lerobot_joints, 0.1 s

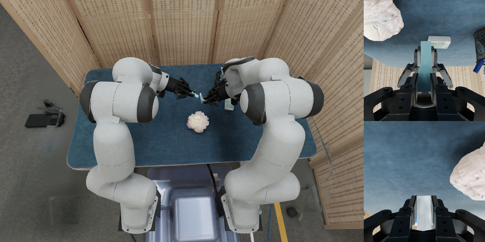R joints -2 19 3 -130 70 129 -4, 519 -101 112, 7 74 -67, -100 10 0, 18. L joints -17 21 9 -122 -76 113 -87, 524 -17 177, -7 -86 -50, 100 -8 0, 16. Camera -148 20 1126, 46 1 -89, 0 -100 -2
{"right_j1.pos": -1.7, "right_j2.pos": 18.8, "right_j3.pos": 3.0, "right_j4.pos": -130.4, "right_j5.pos": 69.7, "right_j6.pos": 129.3, "right_j7.pos": -4.4, "right_grip.pos": 21, "left_j1.pos": -17.3, "left_j2.pos": 20.6, "left_j3.pos": 9.2, "left_j4.pos": -121.9, "left_j5.pos": -75.7, "left_j6.pos": 112.8, "left_j7.pos": -86.7, "left_grip.pos": 19}

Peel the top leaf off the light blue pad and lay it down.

{"right_j1.pos": -1.7, "right_j2.pos": 18.8, "right_j3.pos": 3.0, "right_j4.pos": -130.4, "right_j5.pos": 69.7, "right_j6.pos": 129.3, "right_j7.pos": -4.4, "right_grip.pos": 0, "left_j1.pos": -15.8, "left_j2.pos": 22.6, "left_j3.pos": 8.8, "left_j4.pos": -120.5, "left_j5.pos": -77.4, "left_j6.pos": 109.2, "left_j7.pos": -84.9, "left_grip.pos": 19}
